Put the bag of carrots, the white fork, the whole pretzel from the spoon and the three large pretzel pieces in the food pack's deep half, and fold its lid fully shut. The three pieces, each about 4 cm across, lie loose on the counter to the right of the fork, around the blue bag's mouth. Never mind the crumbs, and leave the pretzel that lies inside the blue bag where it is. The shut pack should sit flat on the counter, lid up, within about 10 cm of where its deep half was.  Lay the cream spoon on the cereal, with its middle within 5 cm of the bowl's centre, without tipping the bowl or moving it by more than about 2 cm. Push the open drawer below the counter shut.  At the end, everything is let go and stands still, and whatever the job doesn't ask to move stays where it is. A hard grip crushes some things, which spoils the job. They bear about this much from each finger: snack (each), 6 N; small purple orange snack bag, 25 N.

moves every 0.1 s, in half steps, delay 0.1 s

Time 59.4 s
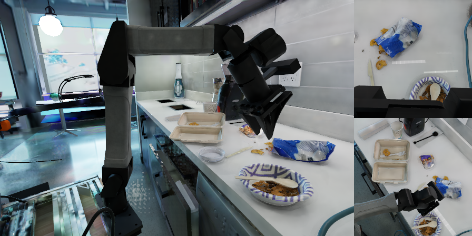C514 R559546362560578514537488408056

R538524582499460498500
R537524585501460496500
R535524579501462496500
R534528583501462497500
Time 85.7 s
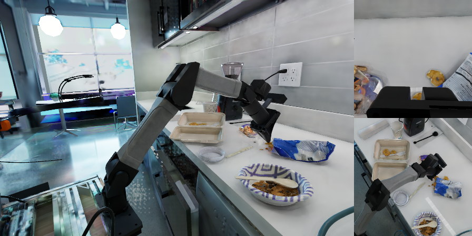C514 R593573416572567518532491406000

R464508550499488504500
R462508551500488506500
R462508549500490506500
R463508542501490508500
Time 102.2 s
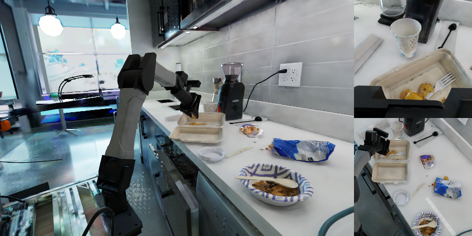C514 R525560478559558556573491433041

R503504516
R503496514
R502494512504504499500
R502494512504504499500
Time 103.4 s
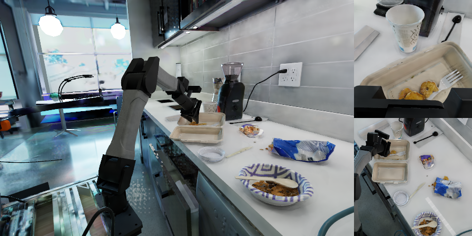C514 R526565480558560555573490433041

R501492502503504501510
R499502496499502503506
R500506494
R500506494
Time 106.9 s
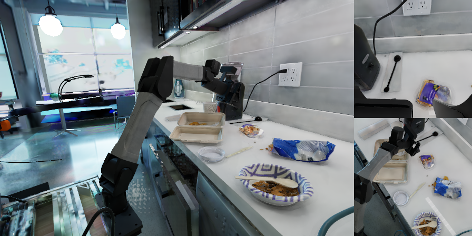C514 R575543456588539527530496405075

R569526474503516495500
R551516487504510494500
R535512497504506494500
R526506502504504494500
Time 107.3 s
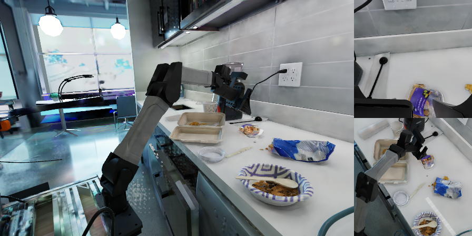C514 R583550452589542520524494403075

R524504502504504494500
R523504501504504494500
R523504499504504494500
R523504499504504494500
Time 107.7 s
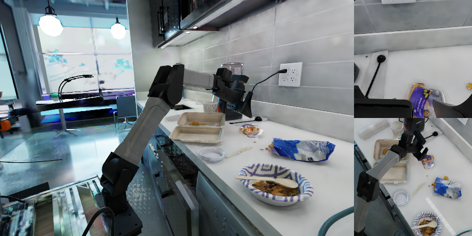C514 R584553452588543519524494403075

R523502499504504494500
R523504499505504496500
R521502499504504494500
R519496500504504494500
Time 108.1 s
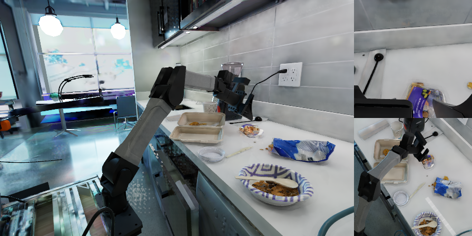C514 R585556451588544518523493403075

R517492501504504494500
R515488501504504494500
R515488501504502494500
R513490500504502494500
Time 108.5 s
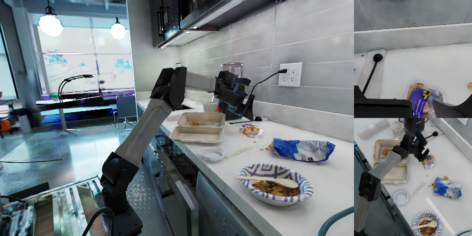C514 R586556451588543518523493403075

R512494498504502494500
R510494499503502497500
R508496499
R504500501
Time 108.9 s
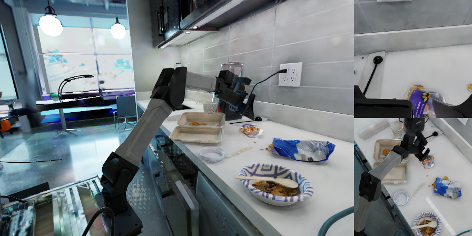C514 R587555451589542518522494403075

R503498501
R501496504
R501494502
R501494502
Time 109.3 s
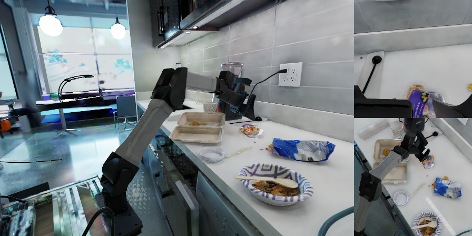C514 R587555451589542517522494403075

hold
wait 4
R499512503498506501500
R498524507499512503500
R496536508496516506500
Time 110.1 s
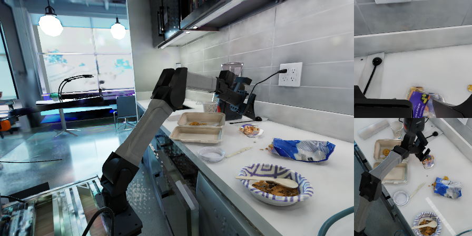C514 R588554451590540516519495402075

R493550504492516509500
R484558501489510512500
R478560499487504513500
R480548496489502512500
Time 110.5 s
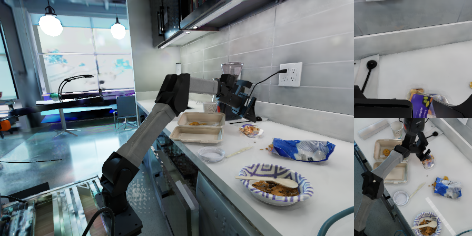C514 R590560452591541510513495401075

R482542496489500510500
R482542496489500510500
R482544498489498512500
R482544498489498512500
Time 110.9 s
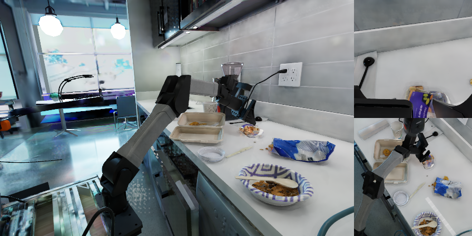C514 R590562452590542508512494401075

R482544498489498512500
R483540499491498510500
R483536499491498510500
R483532499492498509500
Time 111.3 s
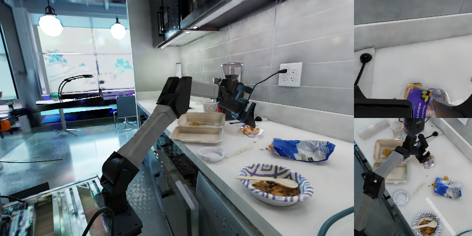C514 R589565451590544507512493401075

R483530499492498509500
R483528499492498509500
R483526499492498509500
R483526499492498509500
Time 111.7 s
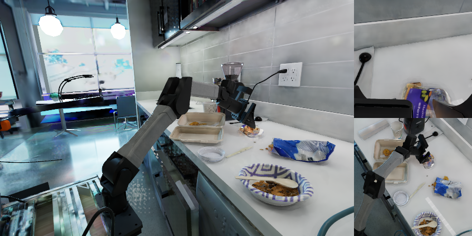C514 R589566451589544507512493401075

R483524499492498509500
R485518501494498506500
R489510504497498503500
R493502504
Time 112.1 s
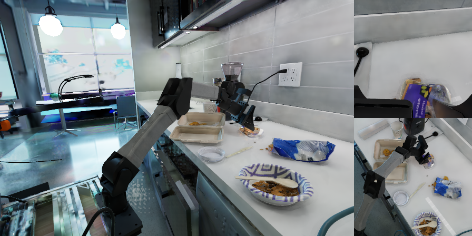C514 R588569451588547506512490401075

hold
hold
R501500497500500500495
R501500497500500500495
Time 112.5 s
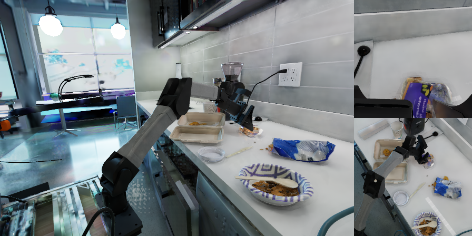C514 R587569452588547507513490401071

R501500497500500500495
R501500497500500500495
R499500498500500500495
R501500497500500500495
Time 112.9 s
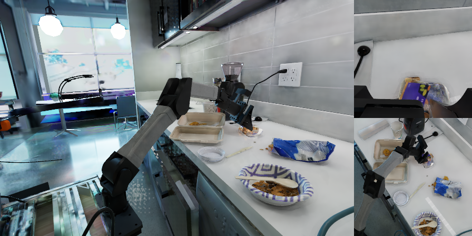C514 R587569452588547507513490401063

R501500497500500500495
R499500498500500500495
R499500498500500500495
R499500498500500500495
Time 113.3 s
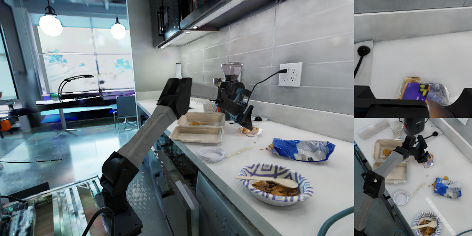C514 R587569452588547507513490401057

R499500498500500500495
R499500498500500500495
R499500498498498501495
R497500499498498501507
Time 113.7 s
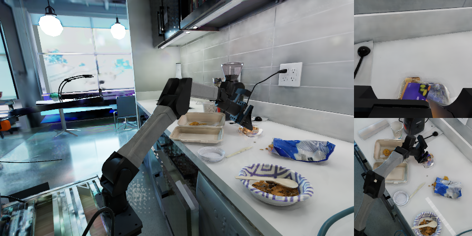C514 R587569452588547507512490401055

hold
hold
hold
hold
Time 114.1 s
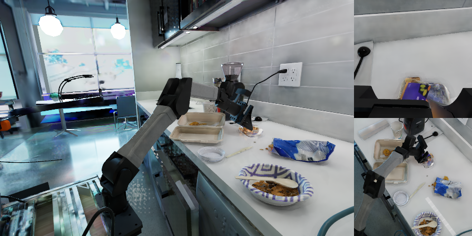C514 R587569452588547507513490401055

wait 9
R497482497502500499500
R497464497503500497500
R497438497508500493500
R500414500511500490500
R503388501518502483500
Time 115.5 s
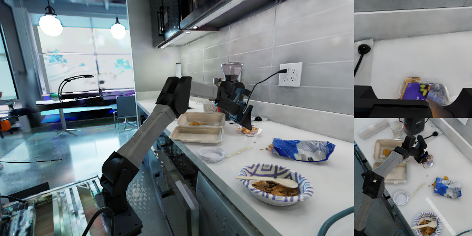C514 R585568450587549507514488402055

R508366506522502478500
R514372510524504477500
R515390512522504478500
R515414512519504481500
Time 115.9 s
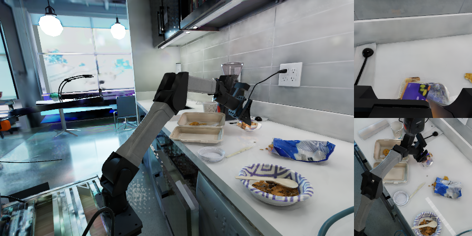C514 R584560450588547508514490402055

R516428511518504483500
R518430511518504483500
R519428513519504481500
R518428515517504482500
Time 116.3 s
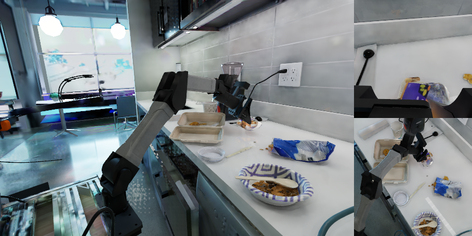C514 R584560450588548508515490402055

R517430513518504483500
R516442511516504484500
R512464504511504490500
R507488502505502496500
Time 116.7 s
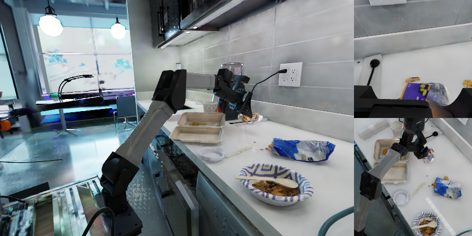C514 R586550452591540511514497401055

R504512499
R499524498
R497524499
R499522498
R499522498
R499522498
R497522499
R497522499
R497522499
R483498506498496501500
R468476513499490498500
R451452519501476497500
